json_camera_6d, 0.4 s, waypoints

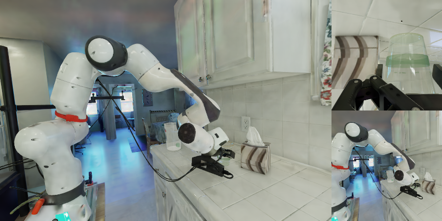R 292 223 674, 65 43 63, -69 -1 72, 75. Camera 388, -7 -100 -7
{"arm": {"position": [0.292, 0.223, 0.674], "rotation": [-0.316, 0.904, -0.287, -0.693, -0.013, 0.721], "gripper": 0.075}}

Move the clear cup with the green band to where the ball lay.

{"arm": {"position": [0.274, 0.231, 0.511], "rotation": [-0.365, 0.907, -0.209, -0.550, -0.029, 0.834], "gripper": 0.076}}
